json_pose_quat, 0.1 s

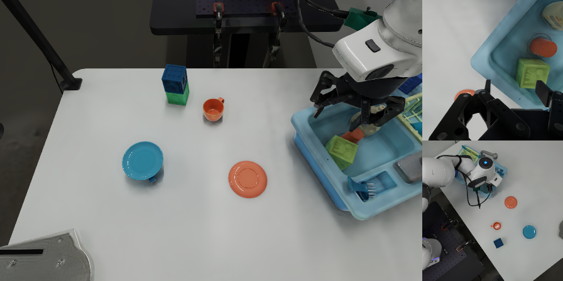R 562 120 155, 1 -2 -100, 48 88 -1, 71. Camera 813 -144 558, -46 1 -89, 3 100 0
{"arm": {"position": [0.562, 0.120, 0.155], "rotation": [0.005, 0.245, 0.969, -0.008], "gripper": 0.071}}

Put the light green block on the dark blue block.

{"arm": {"position": [0.577, 0.143, 0.144], "rotation": [0.000, 0.262, 0.965, 0.000], "gripper": 0.072}}
